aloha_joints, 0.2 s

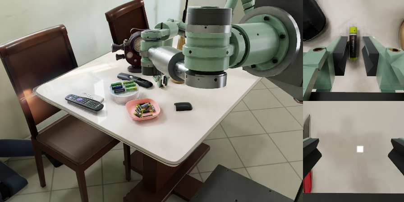R joints 116 -73 -66 -119 26 134 7, 401 -445 116, 26 1 -96, 1 -100 -1, 75. L joints 10 113 -1 -37 -74 62 -50, 497 -134 19, 20 -17 -97, -46 -88 6, 19. Camera -232 934 777, 50 -67 -55, -80 -60 0
[0.182, 1.981, -0.010, -0.639, -1.299, 1.087, -0.879, 0.25, 2.023, -1.269, -1.144, -2.082, 0.446, 2.347, 0.116, 1.00]

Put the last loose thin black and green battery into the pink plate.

[0.181, 1.981, -0.006, -0.642, -1.296, 1.091, -0.883, 0.09, 2.023, -1.269, -1.144, -2.082, 0.446, 2.347, 0.116, 1.00]
